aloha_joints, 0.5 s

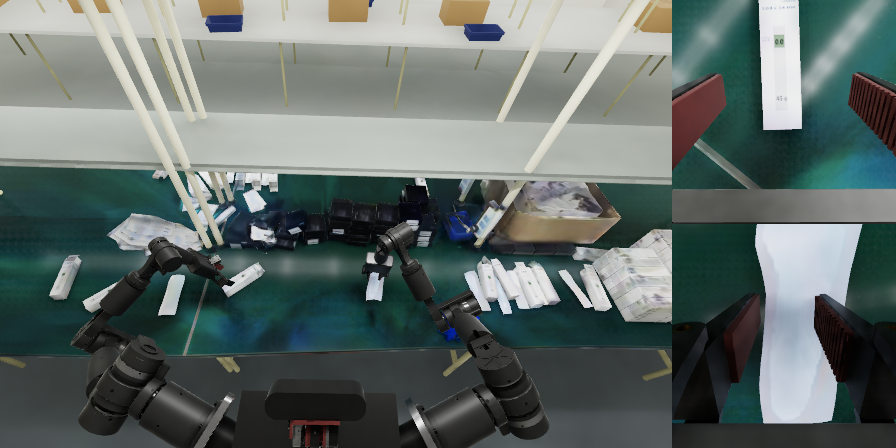R joints -49 80 88 -96 21 118 43, 532 -196 87, 22 -3 -97, -15 -99 0, 38. L joints 61 53 -84 -102 -60 91 6, 503 400 114, 24 -29 -93, -77 -64 0, 83. Camera -118 -16 1248, 62 -1 -78, 1 -100 3
[1.071, 0.924, -1.469, -1.774, -1.053, 1.585, 0.098, 0.97, -0.856, 1.392, 1.540, -1.673, 0.360, 2.055, 0.751, 0.44]

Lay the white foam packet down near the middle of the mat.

[1.071, 0.924, -1.469, -1.774, -1.053, 1.585, 0.098, 0.99, -0.689, 1.631, 1.361, -1.477, 0.241, 1.989, 0.812, 0.32]
